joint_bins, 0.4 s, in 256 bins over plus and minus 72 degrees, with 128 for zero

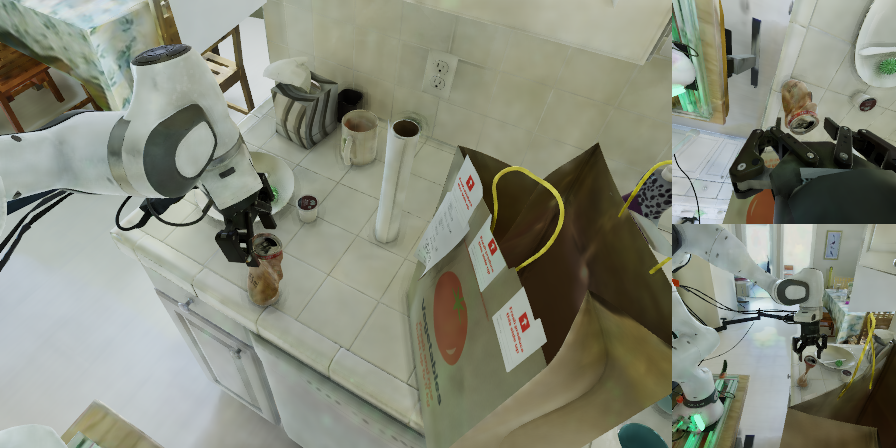R joints -22 -19 34 -139 -3 123 88, 445 60 143, 4 -23 -97, 96 26 -2, 77. Camera 115 -264 762, 54 30 -78, 49 -87 0

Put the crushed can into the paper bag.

127 130 129 127 127 131 129 222
